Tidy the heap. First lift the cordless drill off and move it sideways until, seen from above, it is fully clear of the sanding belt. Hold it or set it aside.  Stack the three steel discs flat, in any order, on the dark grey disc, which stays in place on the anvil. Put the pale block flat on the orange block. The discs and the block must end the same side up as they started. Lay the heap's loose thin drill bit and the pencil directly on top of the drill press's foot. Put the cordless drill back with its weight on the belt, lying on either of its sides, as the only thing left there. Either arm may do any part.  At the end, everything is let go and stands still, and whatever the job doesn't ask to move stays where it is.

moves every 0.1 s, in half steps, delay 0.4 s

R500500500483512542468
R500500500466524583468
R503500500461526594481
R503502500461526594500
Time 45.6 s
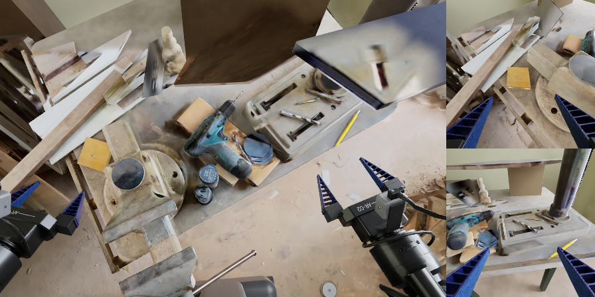C574 R562652285464525590593499537104e605604163 L412653274519556581598497479104e398629155

R502504499461526594500
R502504499461526594500
R503506498461526594500
R502506496461526594500
R500504497461526594500
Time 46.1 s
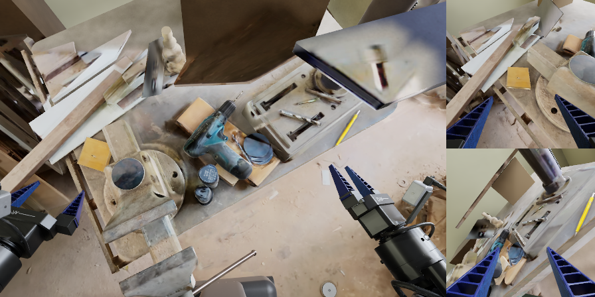C574 R562651286464525590568573507073e609599167 L412653274519556581598497479104e398629155

R500504500461526594500
R500504500478514552500
R499504498494502509500
hold
hold
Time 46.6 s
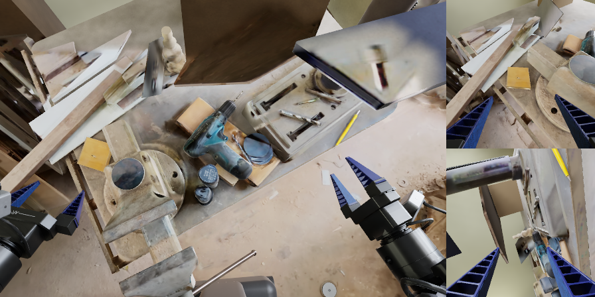C574 R562651285464525590480592467073e614591177 L412653274519556581598497479104e398629155

hold
hold
R497500502e500504500
R483504507497496502500e500510507
R465506513491492509500e502516516
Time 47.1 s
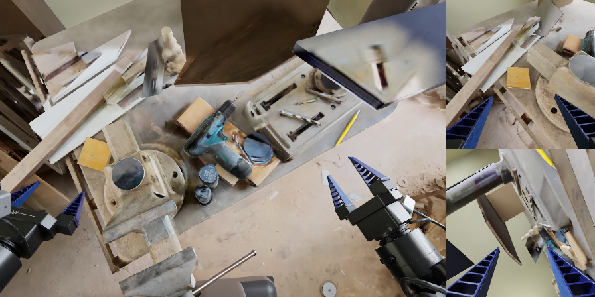C574 R562652285464525590467587462073e615590179 L412653274519556581598497479104e398629155

R450510519488488511500e501520526
R437512523485486510500e503526535
R426512524480484510500e501526543
R419510524477482509500e500526552
R416506523476480507500e497526558
R420506523473482504500e497522564
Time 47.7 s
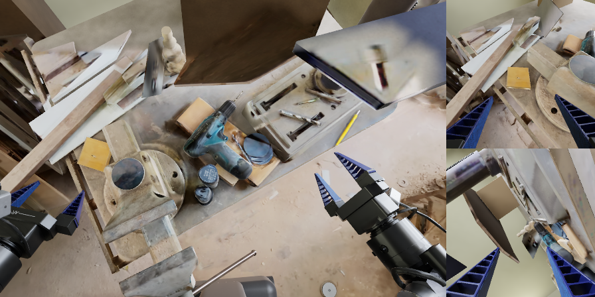C574 R553654288456530585465581453073e615593184 L412653274519556581598497479104e398629155

R427502522473484497500e494518571
R435498522474486494500e492510575
R445494522476490490500e489504577
R460492524477494485500e486496576
R471486525482498481500e484490573
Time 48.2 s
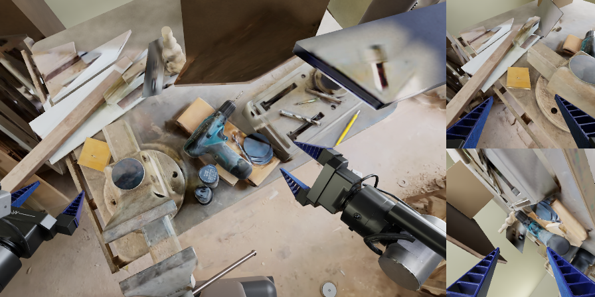C574 R533658293442546567470565430073e615599198 L412653274519556581598497479104e398629155

R484482526483504480500e483484569
R494478526487506478500e481480563
R501470529492508479500e482478557
R505468528494512482500e483476549
R510470525497512485500e485476540
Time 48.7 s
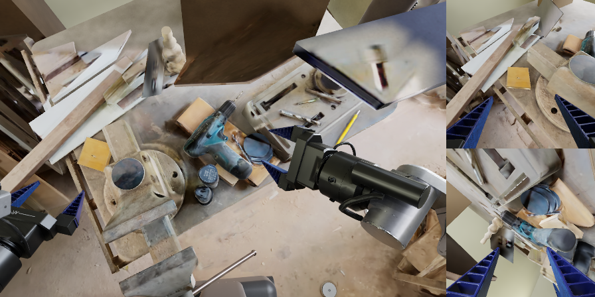C574 R523657298447567552481550416073e612599217 L412653274519556581598497479104e398629155

R510472520498510487500e488480531
R510478515500508490500e489484523
R505486511501504494500e494492512
R502496503e497496507
hold
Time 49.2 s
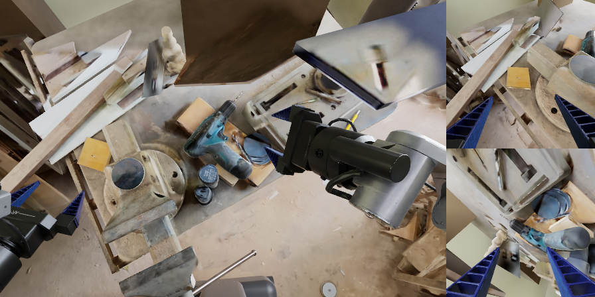C574 R525650304464579550480546414073e607593229 L412653274519556581598497479104e398629155

hold
hold
hold
R497504502497504502500e495504506
R486516508485512506500e482512523
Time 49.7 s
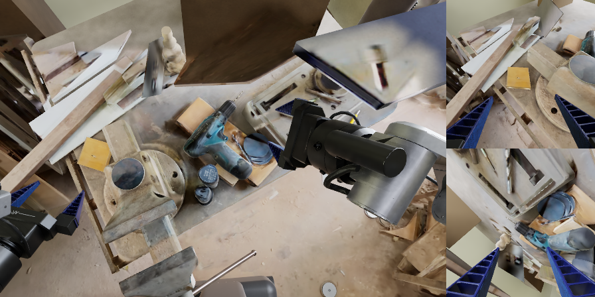C574 R526648306469580551480547414073e606592233 L412653274519556581598497479104e398629155

R470530509473522510500e464518546
R453538509464530511500e445518564
R438544503454534508500e424514576
R428540492451536500500e406504585
R427532484453534492500e393490581
R432520477460532485500e389478572
R447508477467530477500e391468558
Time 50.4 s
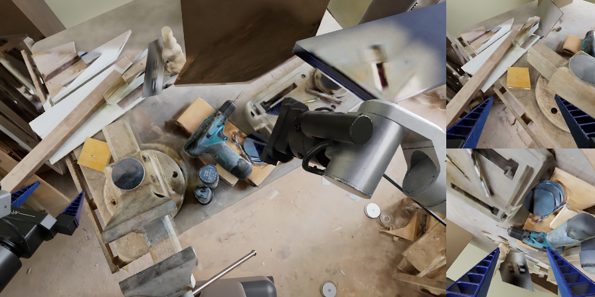C574 R518655307471588537460524411073e597594242 L412653274519556581598497479104e398629155

R459500477475526476500e401466544
R475494486487520478500e424470527
R487494492492512486500e453480514
R496496498498504494500e482490506
hold
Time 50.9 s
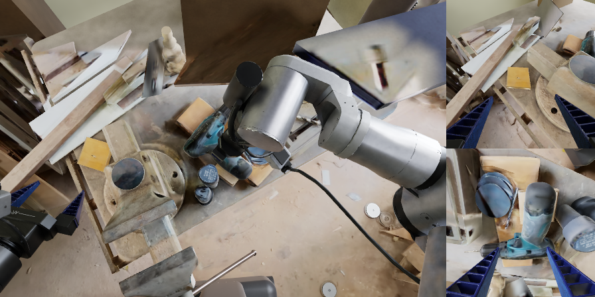C574 R502661301489599507435498424073e571591260 L412653274519556581598497479104e398629155

hold
hold
hold
R496514501495506496500
R490528503493510493500
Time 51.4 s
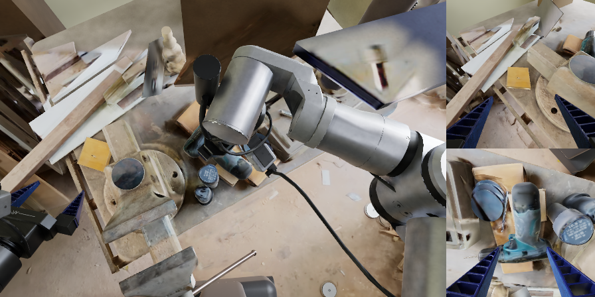C574 R499660299498600503429500429073e560588263 L412653274519556581598497479104e398629155

R481546501487516489500
R480558502483522487500
R487564499489514491500
R500564500497506495500
R505550497
R504534495
R502516499
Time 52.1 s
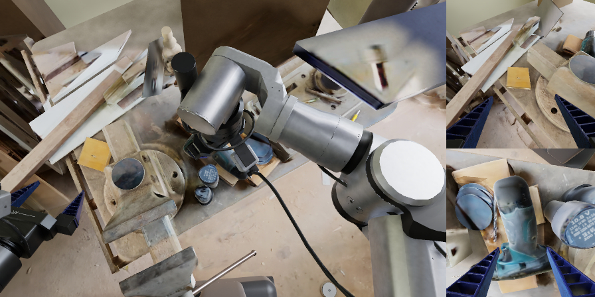C574 R495670299505600493421500438073e549592264 L412653274519556581598497479104e398629155

R499508498
R497502500498500501460
R499502498500500500460
R498500497500500500460
R496500498498498501460
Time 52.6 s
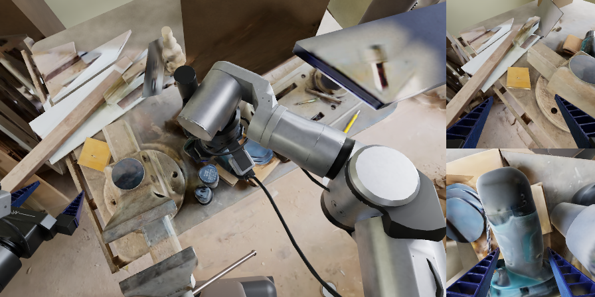C574 R496679299507599492420501440073e546596263 L412653274519556581598497479104e398629155

R497500500498500501460
R499500498500500500460
R499490498507500507490
R499480498515500511490
R504468502523498515490
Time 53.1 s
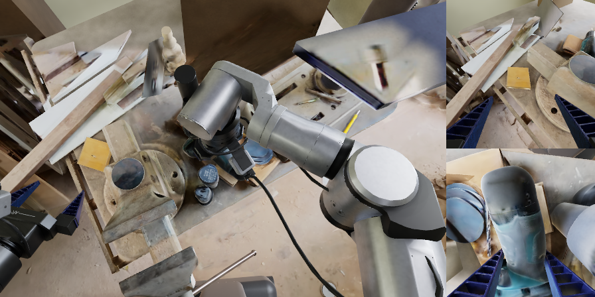C574 R496680299507599492420500440057e547596263 L412653274519556581598497479104e398629155

R501462502528498522490
R503464500529498523490
R503468500528498522490
R503472500528498522490
R502470506531498522490
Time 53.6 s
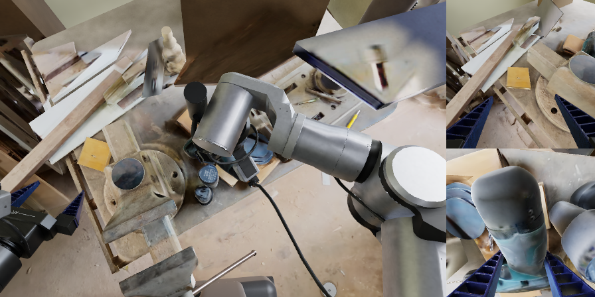C574 R496676299498600504420501441057e558595262 L412653274519556581598497479104e398629155

R506470505532498524490
R510470503532498524490
R529466492526496519490
R544460483522492516490e586504431
R533468494514494510490e556512448
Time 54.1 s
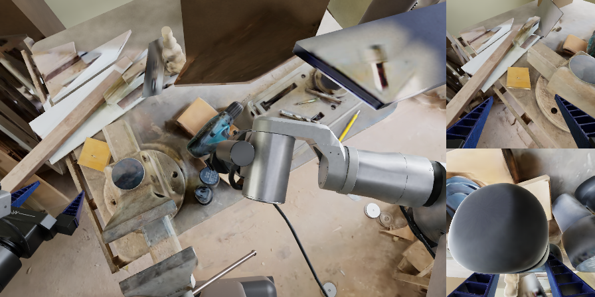C574 R498670299478593530420500441057e579595256 L412653274519556581598497479104e398629155

R535472490506496505490
R544464483506494505490
R561464486507494503490
R556464482506492501490
R556464482506492501490
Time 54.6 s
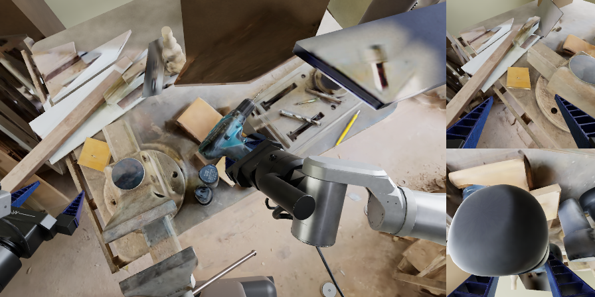C574 R506664295465584543422500437057e597596242 L412653274519556581598497479104e398629155

R558464481507492503490
R554466483505492504490
R547470486504494502490
R539476492506496501490
R530480493504496499490
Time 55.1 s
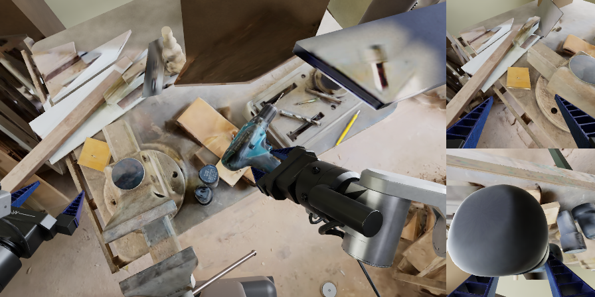C574 R522658288461582542426499433057e609582229 L412653274519556581598497479104e398629155

R524482495
R518484497504496502490
R514486500
R514488502
R512488506
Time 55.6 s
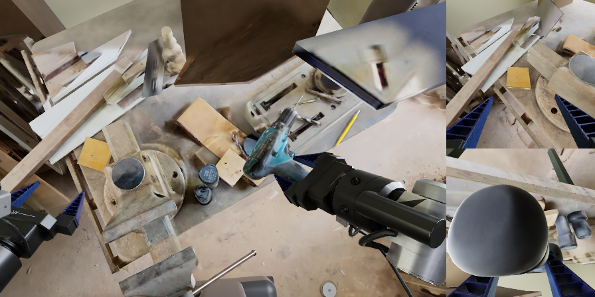C574 R532653284459582541429499430057e613568217 L412653274519556581598497479104e398629155

R510488503504498499490
R510488503
R510488503503496500490
R505490504
R504490509
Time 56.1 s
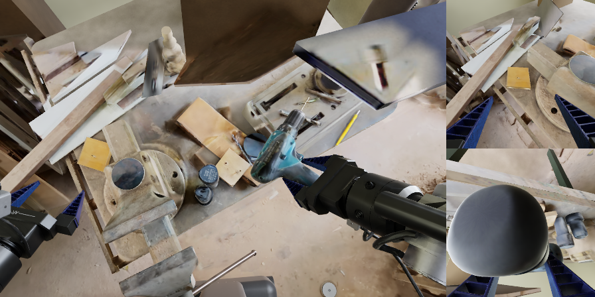C574 R536651282458581540430499429057e613563213 L412653274519556581598497479104e398629155

R501492509
R500492510
R499492508
R499492508
R499492508
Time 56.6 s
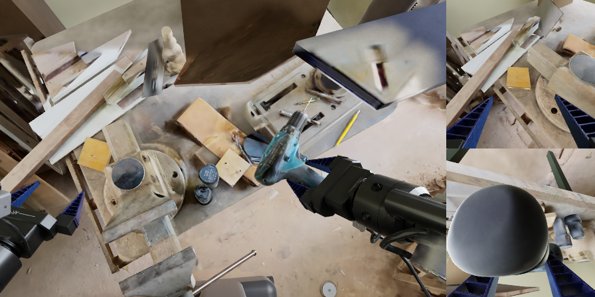C574 R538651281457581540431499428057e613561211 L412653274519556581598497479104e398629155

R499494506
R499496506
hold
hold
hold
